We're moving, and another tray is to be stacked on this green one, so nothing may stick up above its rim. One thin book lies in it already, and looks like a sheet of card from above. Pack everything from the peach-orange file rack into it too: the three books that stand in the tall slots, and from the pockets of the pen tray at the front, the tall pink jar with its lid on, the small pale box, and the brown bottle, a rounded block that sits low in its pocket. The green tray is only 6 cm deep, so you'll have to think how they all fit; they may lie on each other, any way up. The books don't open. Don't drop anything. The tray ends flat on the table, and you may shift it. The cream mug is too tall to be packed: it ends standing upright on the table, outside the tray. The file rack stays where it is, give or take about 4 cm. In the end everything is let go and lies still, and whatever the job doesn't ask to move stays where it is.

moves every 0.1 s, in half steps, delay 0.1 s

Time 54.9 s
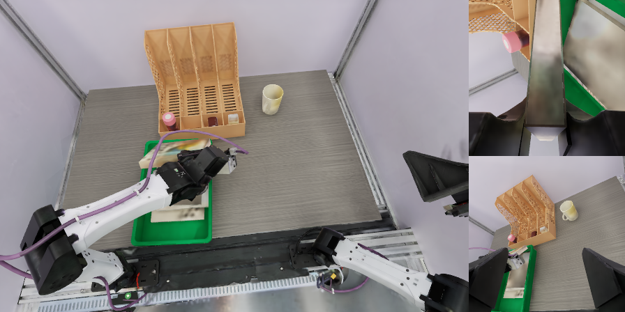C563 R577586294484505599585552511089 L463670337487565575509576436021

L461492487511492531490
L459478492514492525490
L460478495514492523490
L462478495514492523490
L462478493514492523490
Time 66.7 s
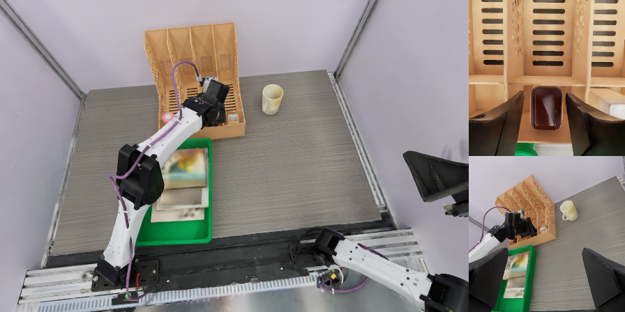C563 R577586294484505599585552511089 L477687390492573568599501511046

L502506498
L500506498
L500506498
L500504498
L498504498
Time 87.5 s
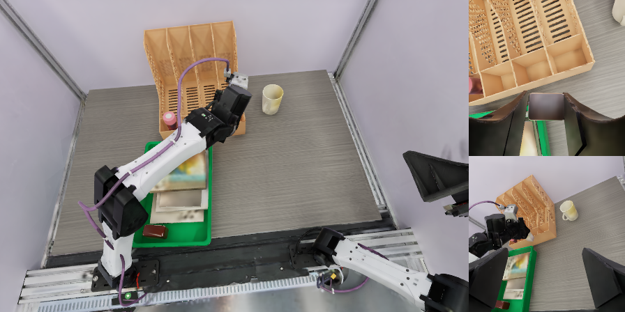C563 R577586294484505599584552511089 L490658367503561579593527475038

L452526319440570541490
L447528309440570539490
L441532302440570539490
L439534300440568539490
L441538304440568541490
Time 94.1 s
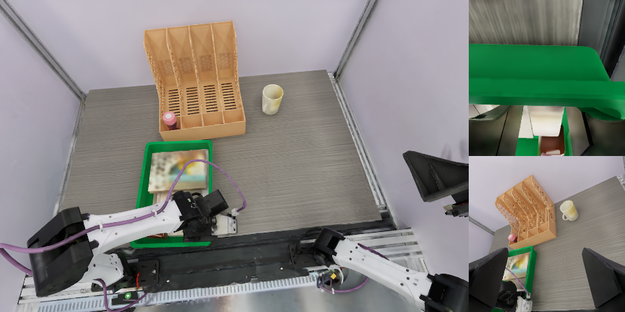C563 R577586294484505599584552511089 L466703287506600501502500400045

L504504496
L500504496
L498504498
L498504498
L498504498
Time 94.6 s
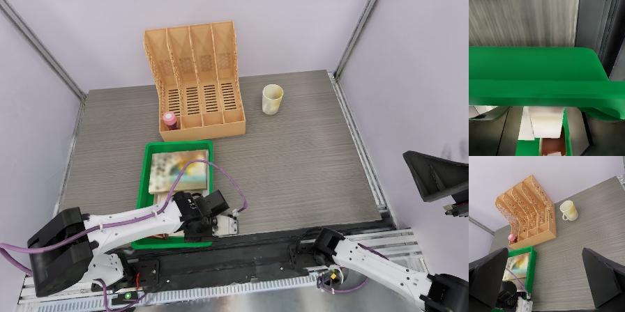C563 R577586294484505599584552511089 L467703287508600500502500400045

L496504498
L496504498
L496502500
L496502500
L496502500
L496490500
L496478500
L496442502
L495408506
L496382528504492498500
L485368555510482495500
L463388603521462490500
L443412644525442486500
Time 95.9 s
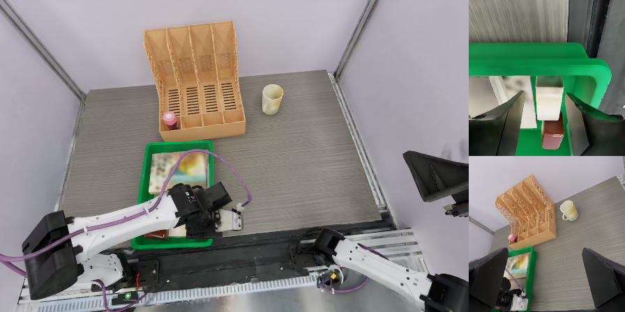C563 R577586294484505599584552511089 L470688293516599501509500400045

L435432673532430481500
L438436685536428477500
L449432692543428472500
L454428699547426466500
L454428701549426464511
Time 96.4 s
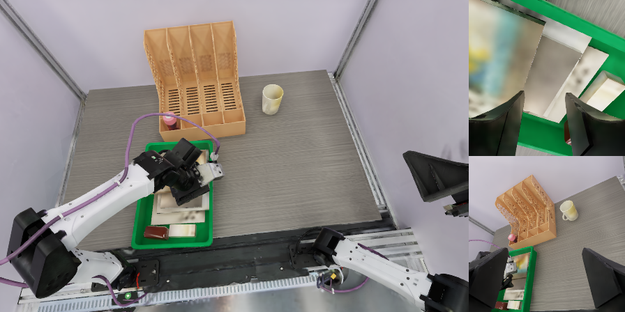C563 R577586294484505599584552511089 L461682320525594521547507412045

L450432698550426462511
L449434692549424464514
L447430688551424464506
L448424680555420467505
L443418674557416471500
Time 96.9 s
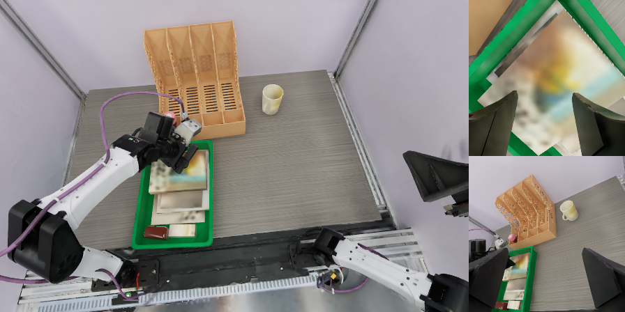C563 R577586294484505599584552511089 L454679348530581551580508440061

L435414665556410475500
L428412658556406477500
L423410650556402479500
L417410641556400481500
L419412619550414484500
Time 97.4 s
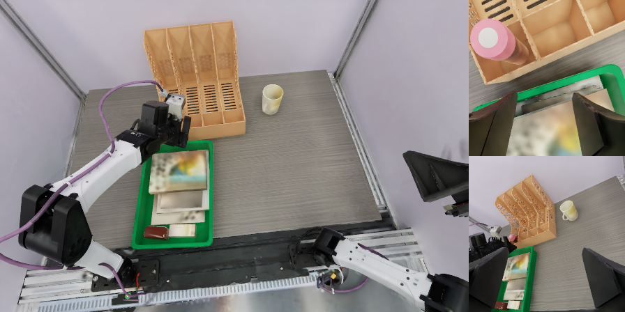C563 R577586294484505599584552511089 L450674369513564576598505479062

L423416598543426488500
L434424568533446493500
L439430551526458496500
L444438539522466500500
L447442533520472502500
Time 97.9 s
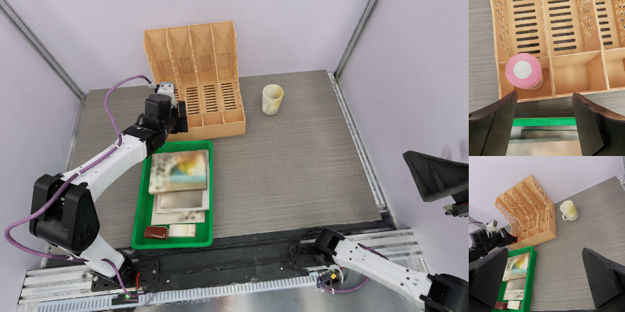C563 R577586294484505599584552511089 L447671377500556583600500500062

L447444531518474504500
L449446532518476504500
L453450528516478503500
L462466519512482505500
L477484506506488505500
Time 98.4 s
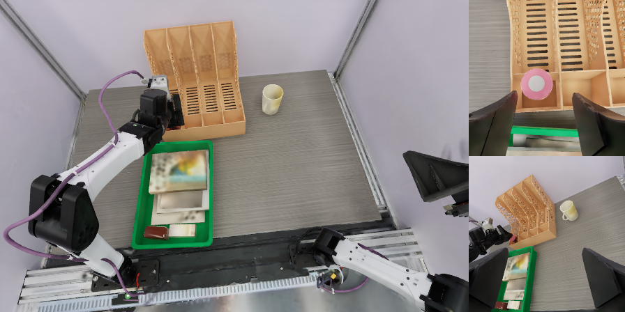C563 R577586294484505599584552511089 L441664382491549587600500510062

L490496499502494504500
L496500498
hold
L504500496
L504500496
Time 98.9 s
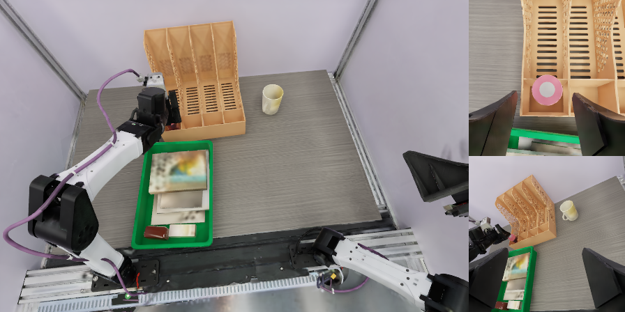C563 R577586294484505599584552511089 L440664382488548587599501513062

L504502496
L504502496
L504502498
L504502498
L504502498
L504500498
L504498504502502498500
L507496513506502497500
L508508521508502497500
L509520529510502497500
L507544531506502497500
L504568528
L498586520494502501500
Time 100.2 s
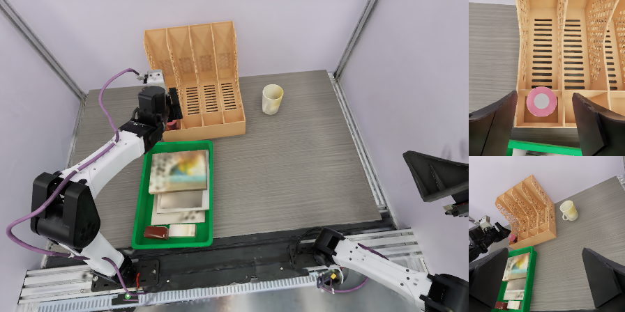C563 R577586294484505599584552511089 L441665387489543590599498513062

L493592515490502503500
L487584507486500505500
L484576499486500505500
L485560493486500505460
L489548491488500503460
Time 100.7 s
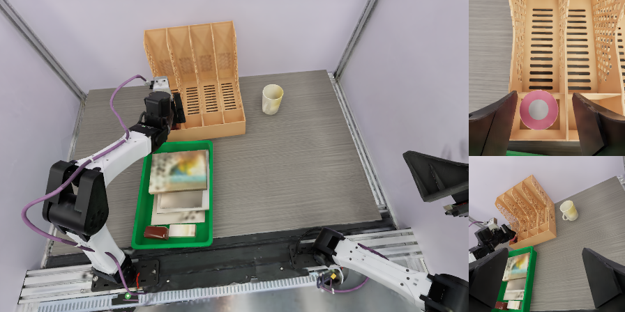C563 R577586294484505599584552511089 L441674388489546588599500513052

L491540491490500503460
L491540491490500503460
L491540491490500503460
L491540491490500503460
L489526489492500503490
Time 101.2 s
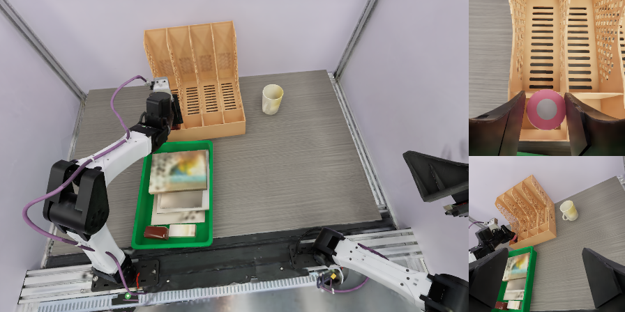C563 R577586294484505599584552511089 L441674388489546588599500513043

L489512487492500503490
L489478483492500503490
L488442479492500503490
L488406479492500503490
L490368479494500501490
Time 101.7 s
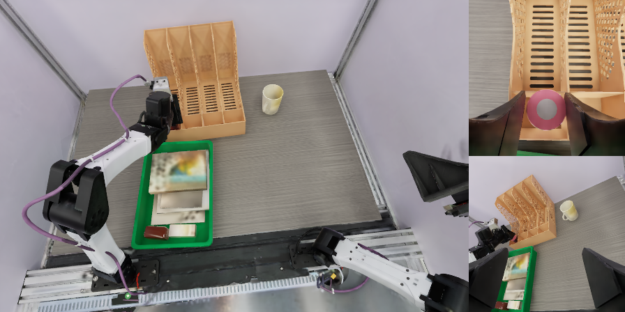C563 R577586294484505599584552511089 L440674387489550586599501512043

L493330487
L495304492510500497490
L496328474502510504490
L498368452491522511490
L501426424472538524490
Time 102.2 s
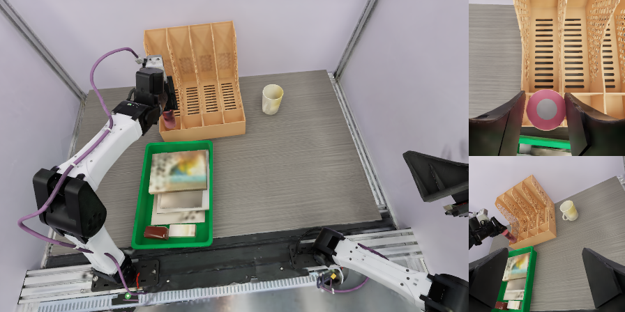C563 R577586294484505599584552511089 L441652387491552585600503509043

L504464404459552533490
L507484392452560538490
L510486384450566540490
L517488375454568540490
L524492364456568540490
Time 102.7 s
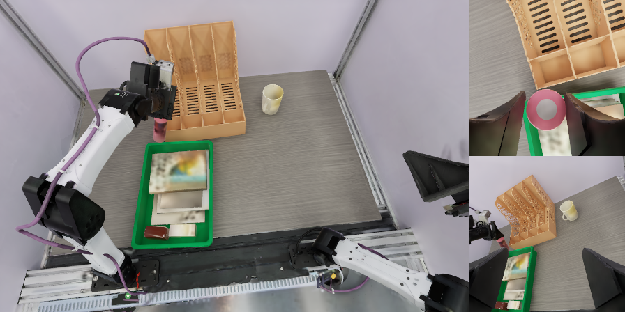C563 R577586294484505599584552511089 L441655372501575566595521475043

L536506343458568540490
L543512325460568539490
L537522310462568539490
L529528310460566539490
L516532321460566539490
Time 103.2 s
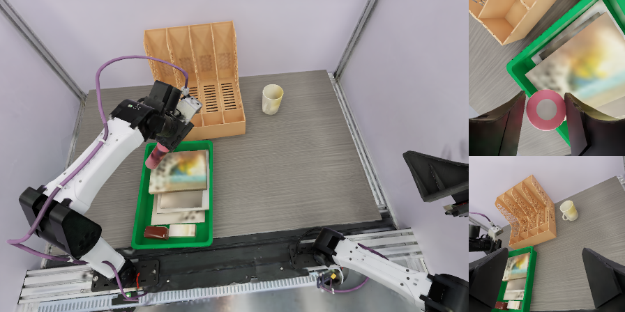C563 R577586294484505599584552511089 L452665340503592539566527430043

L509534328458566539490
L501536331454568538490
L497534333452568538490
L492530339453566536490
L490528342451566536490
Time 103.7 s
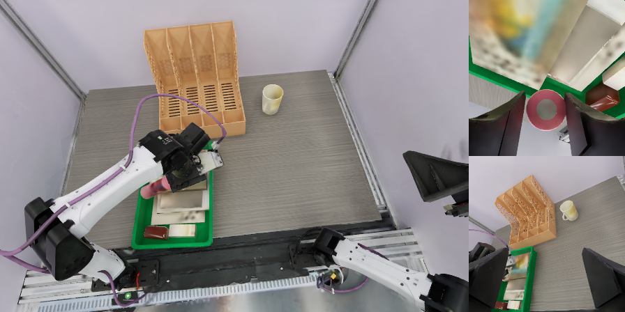C563 R577586294484505599584552511089 L456675315494599516530517406043

L485516370459552531490
L481506398468540523490
L478494436478522516490
L473490460485512513490
L474486474491506511490
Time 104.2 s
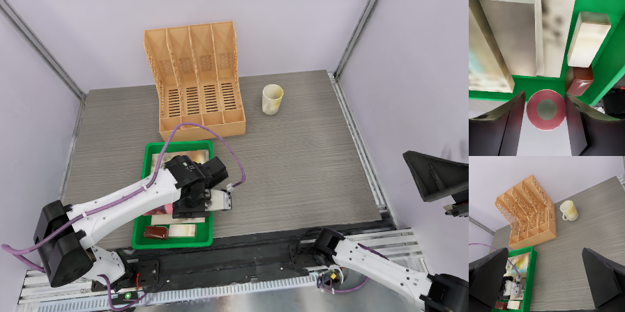C563 R577586294484505599584552511089 L458679299486599502505503400043

L476484476491506509490
L476484476493504509490
L474486476493504509490
L478486478493504509490
L481488482495502506490
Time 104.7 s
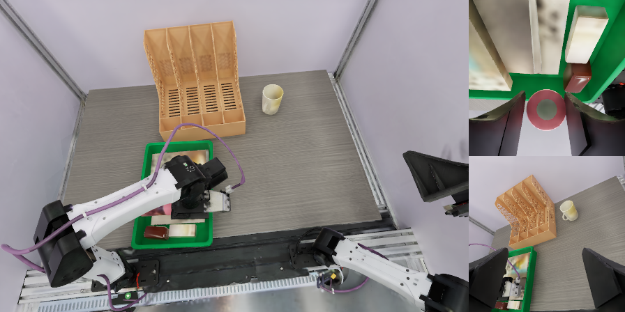C563 R577586294484505599584552511089 L456679298483598500504500400043

L487488489
L493490493
L496496498
hold
L502504502
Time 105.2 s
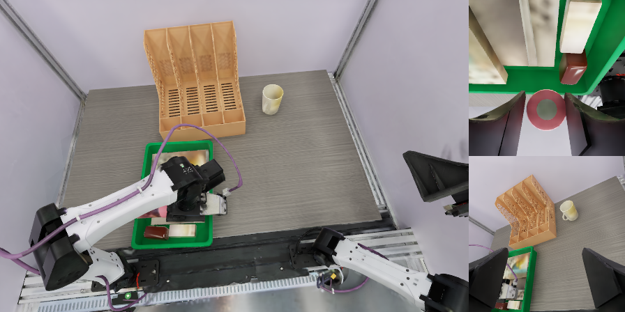C563 R577586294484505599584552511089 L454677296482598499503500400043

L504504502
L504502502
L504502502
L504502502
L504502502
L504502502
L504502502
L514504503
L524504504502498496490
L549518512507498491490
L570530522511498485490
L568556528512498483490
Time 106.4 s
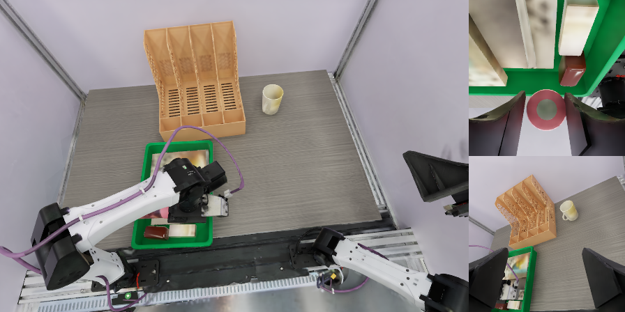C563 R577586294484505599584552511089 L457679296483599500501500400043

L557576531512498483490
L528580519507496491490
L504580502500496500490
L504566500
L510554505500496496490
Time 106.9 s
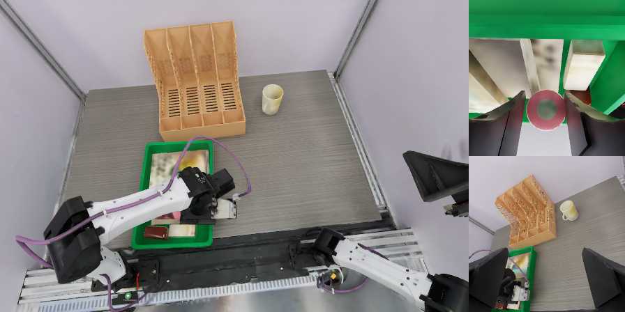C563 R577586294484505599584552511089 L461692297486599502500502400043

L519544508501498486490
L523542508502498476490
L510534499498498482490
L497522494495496488490
L498504500499496490514
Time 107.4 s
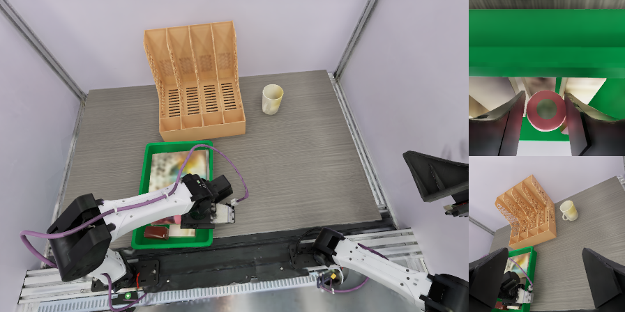C563 R577586294484505599584552511089 L460698296488599500501500400043

L500502500499496490509
L502504500499496492508
L504504500499498494500
L504502502499498494500
L504502502501498494500
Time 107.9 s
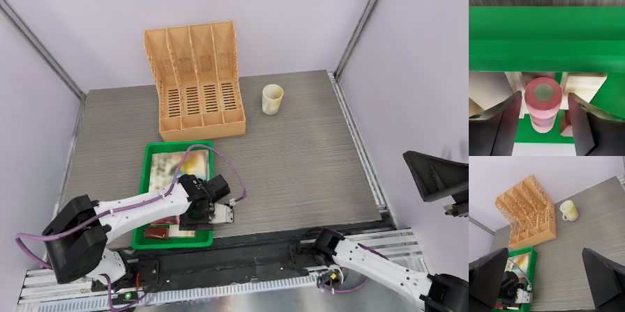C563 R577586294484505599584552511089 L460698295490599499502500400051

L504502502
L504502502
L504502502
L504502502
hold
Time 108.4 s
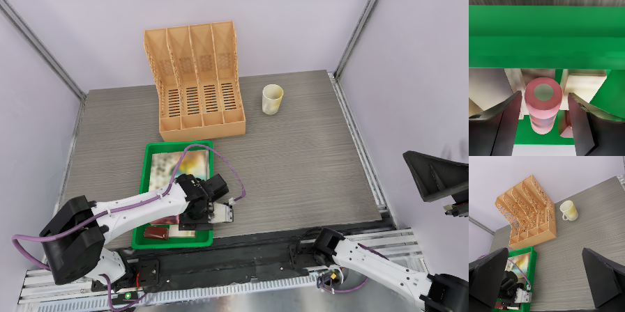C563 R577586294484505599584552511089 L460698295492600499502499400051

L502490500
L502478500
L502446500
L504414502
L495384508
L483370511504496498500
L434380524504490498500
L391394535506486499500
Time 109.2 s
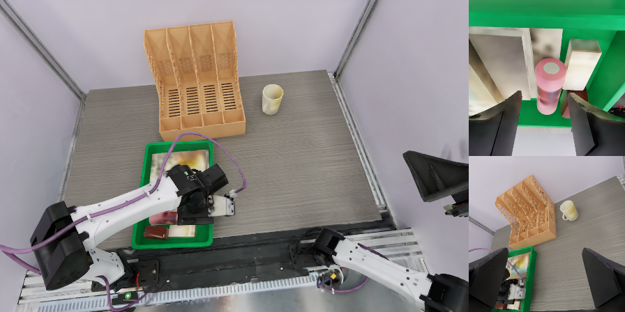C563 R577586294484505599584552511089 L461683298497600502505502400051

L357412546504480496520
L347420549505480494520
L349434545501480490534
L356442544495482486520
L369438547496486482514
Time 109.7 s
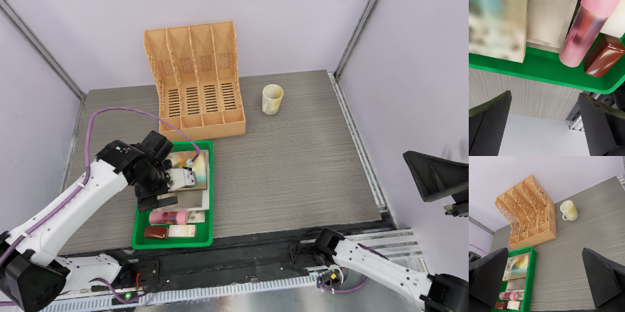C563 R577586294484505599584552511089 L431671309503600505529504404089

L381430552498488476500
L416440541498496480500
L445460527493502483500
L481482506491510489500
L500488496491512493500
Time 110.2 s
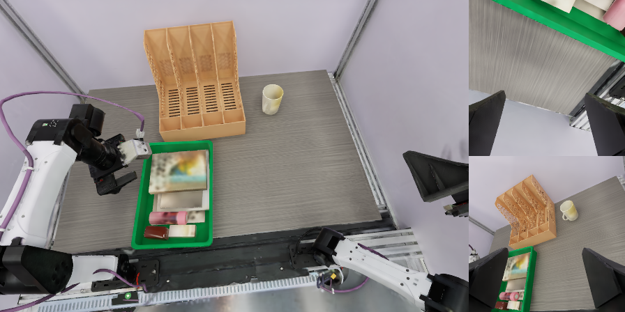C563 R577586294484505599584552511089 L412662319514599509540502408089

L505490492494508495500
L505488494494506497500
L502488498
L502488498
L500490498
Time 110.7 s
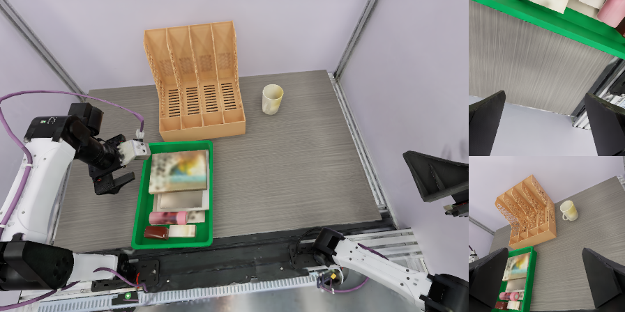C563 R577586294484505599584552511089 L413661318516598507537500407089

L500496496
L500500496
hold
hold
hold
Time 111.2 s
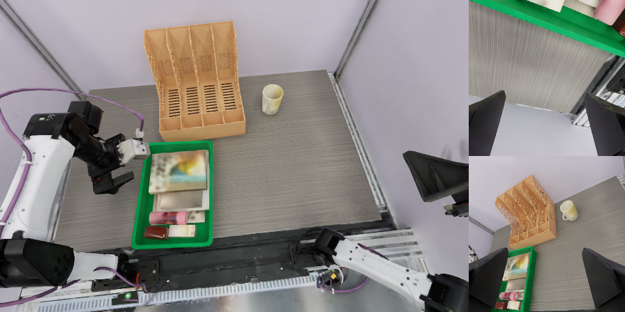C563 R577586294484505599584552511089 L413661317516599504536498407089

hold
hold
hold
hold
hold
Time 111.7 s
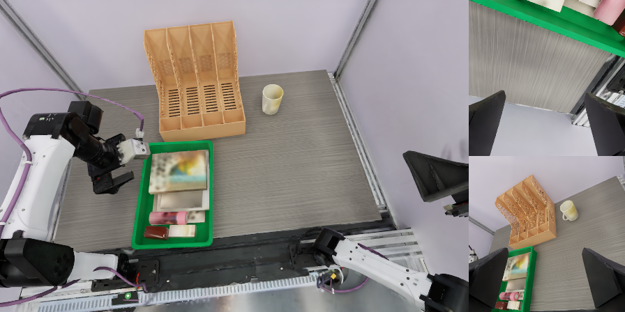C563 R577586294484505599584552511089 L413661317516599505536498407089

hold
hold
hold
hold
hold
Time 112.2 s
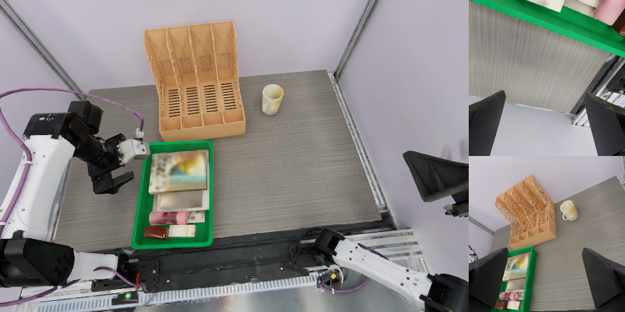C563 R577586294484505599584552511089 L413661317516599505536498407089

hold
hold
hold
hold
hold
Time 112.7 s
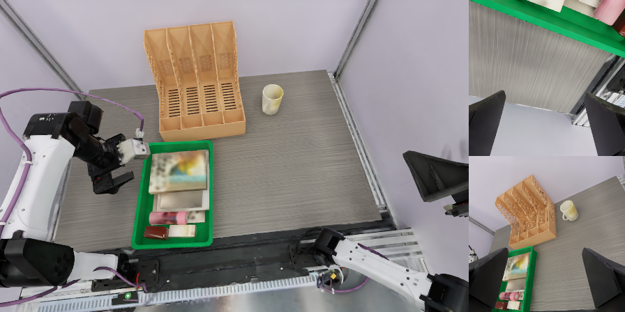C563 R577586294484505599584552511089 L413661317516599505536498407089

done
